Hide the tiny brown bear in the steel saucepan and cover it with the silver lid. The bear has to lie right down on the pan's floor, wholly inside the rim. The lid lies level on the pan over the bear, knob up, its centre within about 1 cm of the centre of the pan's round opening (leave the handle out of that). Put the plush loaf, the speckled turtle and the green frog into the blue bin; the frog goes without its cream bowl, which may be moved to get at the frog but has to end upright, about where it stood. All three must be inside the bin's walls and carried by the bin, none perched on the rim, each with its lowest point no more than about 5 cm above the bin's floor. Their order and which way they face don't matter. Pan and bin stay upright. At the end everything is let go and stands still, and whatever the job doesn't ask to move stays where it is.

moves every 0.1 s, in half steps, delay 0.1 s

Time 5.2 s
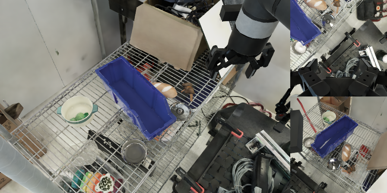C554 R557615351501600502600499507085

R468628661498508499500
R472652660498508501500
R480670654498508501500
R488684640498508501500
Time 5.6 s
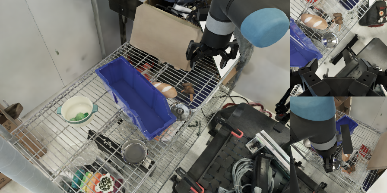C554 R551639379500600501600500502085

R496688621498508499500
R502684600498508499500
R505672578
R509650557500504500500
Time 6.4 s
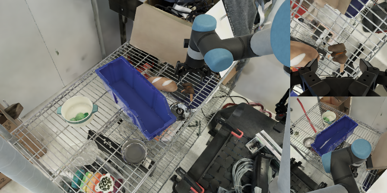C554 R551690408500600500600500496085

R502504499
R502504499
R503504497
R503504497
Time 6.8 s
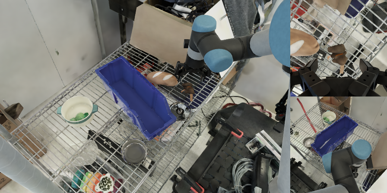C554 R551691408500600500600500496085

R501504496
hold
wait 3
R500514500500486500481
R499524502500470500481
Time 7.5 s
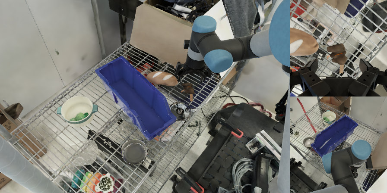C554 R551691408500600500600500496084

R499524502500472500483
R498522499500472500500
R498526501500470500500
R498522499500472500500
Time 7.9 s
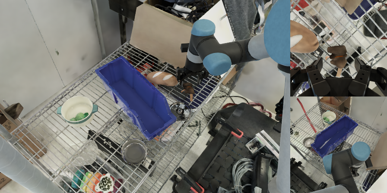C554 R551696408500600500599500517065

R500524500500486500500
R500524500
R498522501
R498516501
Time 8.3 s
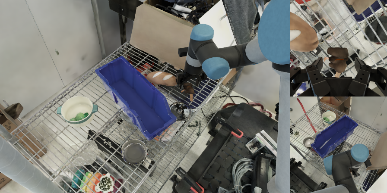C554 R551700408500600500597500523065

R500514500
R500510500500500500460
R500504500500500500460
R499498502500500500460
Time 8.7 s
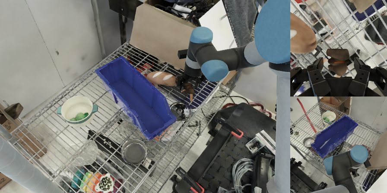C554 R551702408500600500597500523055

R499498502502500501469
R499498502502500501484
R499498502500500500484
R499498502500500500484
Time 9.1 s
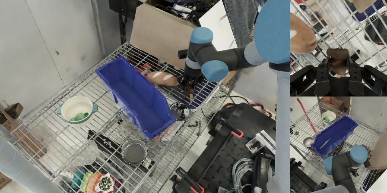C554 R551702408500600500597500523033

hold
R500486500
R500472500
R488440484500514500490
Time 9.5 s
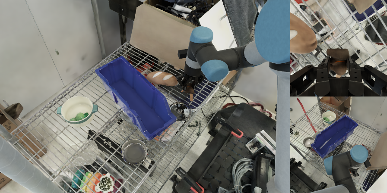C554 R551700408500600500597500523033

R475420470500528500490
R464404457500542500490
R461406454502544501490
R460406450502546501490
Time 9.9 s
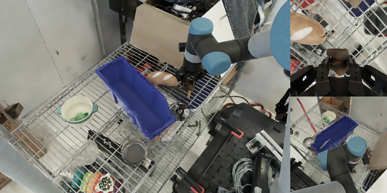C554 R547688402500600499600500505033

R460406450502546501490
R462406450500534500490
R460406450500522500490
R474438468500508500490
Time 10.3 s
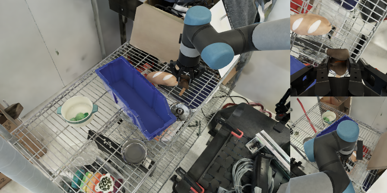C554 R540672393500600500598499480033

R487468486
R500494500
R500494500
R499496502
R499496502
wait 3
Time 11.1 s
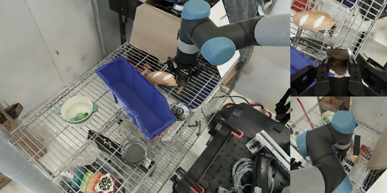C554 R538666391500600500597500477033

hold
R483498487
R440494453
R384490400
R343486347
R329484308
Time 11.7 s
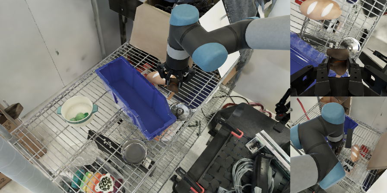C554 R521665376500600500597500477033

R341482288
R367484289
R400486319
R440492378
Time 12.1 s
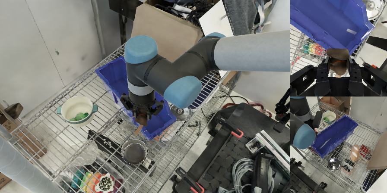C554 R496662339500600500597500477033

R474496443
R494500484
hold
hold
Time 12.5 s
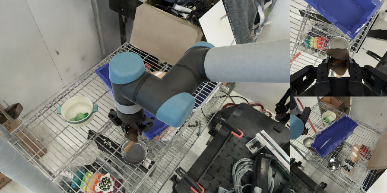C554 R493661332500600500597500477033

hold
R498518499
R495564503
R495620503
R500656500
R507652496
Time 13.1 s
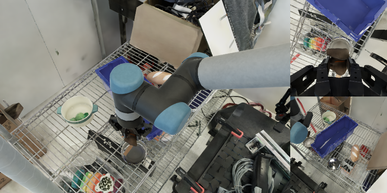C554 R492674333500600500597500477033

R510612494
R508558494
R505520497
R504506499
